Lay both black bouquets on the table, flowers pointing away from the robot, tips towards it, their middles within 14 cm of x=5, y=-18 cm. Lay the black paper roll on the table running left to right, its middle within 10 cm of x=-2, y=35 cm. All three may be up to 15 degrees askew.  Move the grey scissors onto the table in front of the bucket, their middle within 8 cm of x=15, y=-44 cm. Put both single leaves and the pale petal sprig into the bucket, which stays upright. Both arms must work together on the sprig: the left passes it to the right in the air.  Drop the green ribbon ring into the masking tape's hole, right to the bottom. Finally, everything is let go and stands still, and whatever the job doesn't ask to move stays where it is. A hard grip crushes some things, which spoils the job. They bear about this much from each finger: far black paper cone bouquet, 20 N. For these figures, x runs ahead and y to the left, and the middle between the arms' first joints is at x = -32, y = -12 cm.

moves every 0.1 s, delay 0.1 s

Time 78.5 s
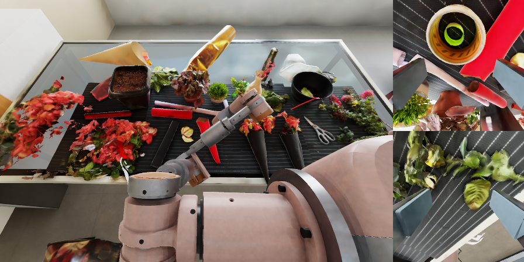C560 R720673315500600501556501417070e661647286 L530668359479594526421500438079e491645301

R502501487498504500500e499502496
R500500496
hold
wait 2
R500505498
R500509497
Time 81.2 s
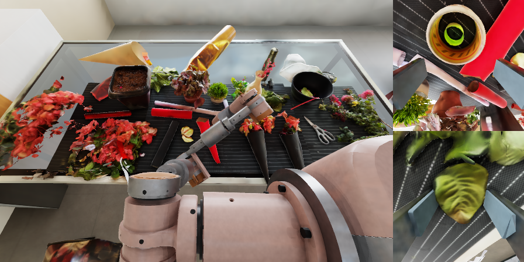C560 R719690309500600501553501416055e665655264 L530668359479594526421500438079e491645301

R500485500
R498471505500497499500e523502505
R496460511501494498500e531501511
R493454519501489497500
R490452524502487497500
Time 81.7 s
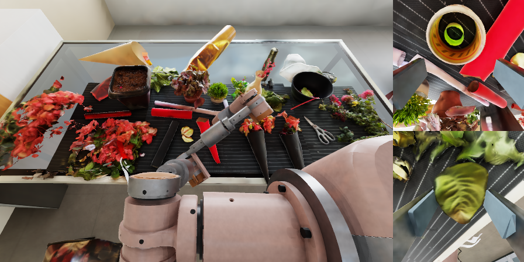C560 R717676312500600500560500420055e673655268 L530668359479594526421500438079e491645301

R492462521502490497500
R495473515501493497500
R497487508500496499500
R500496503
hold
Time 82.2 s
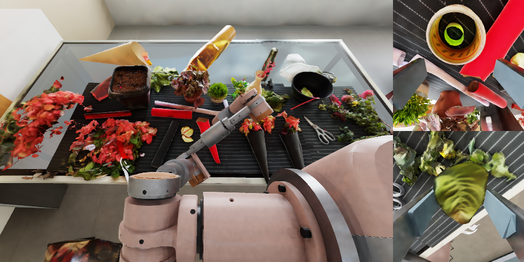C560 R714664319504600502569499428055e679653278 L530668359479594526421500438079e491645301

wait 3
R499500504e499499502
R496500516501499500500e498497507
R492500531502497500500e497494514
R487499546503494500500e496491522
R481498559503493501500e495487528
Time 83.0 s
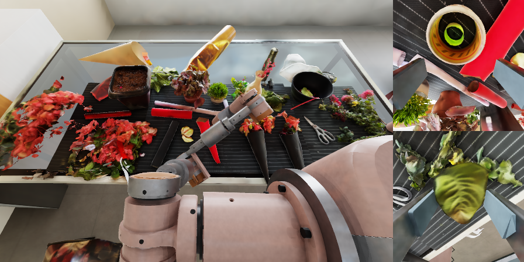C560 R712664330504600504572500430055e679650284 L530668359479594526421500438079e491645301

R475495569503492500500e494483534
R468492576504491500500e493479537
R462490579504491499500e493476538
R458488580504491498500e493473539
R455486577505492497500e493470538
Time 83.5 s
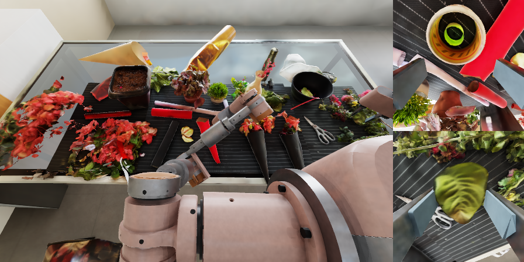C560 R699662364503599510579504439055e677641299 L530668359479594526421500438079e491645301

R454484572505493497500e493468537
R455484566504494496500e493466535
R458485559503495496500e493465533
R463486551503496496500e494466529
R470487543503498496500e495469524
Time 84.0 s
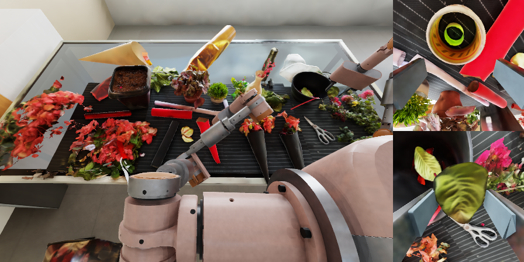C560 R676654401508598519585503448055e673625317 L530668359479594526421500438079e491645301

R477489535502499496500e496472520
R483492527502500496500e497476516
R488494519502500497500e498483511
R493496510e498490506
R498498504e499495503
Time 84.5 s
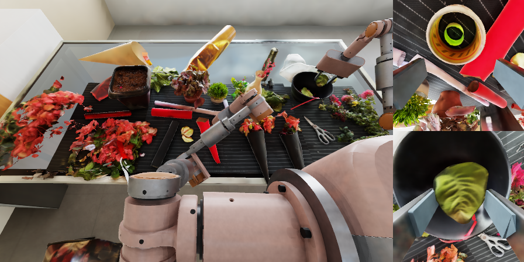C560 R669651413513597522586500448055e672615324 L530668359479594526421500438079e491645301

hold
hold
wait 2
R498504500
R497508499
R495515499
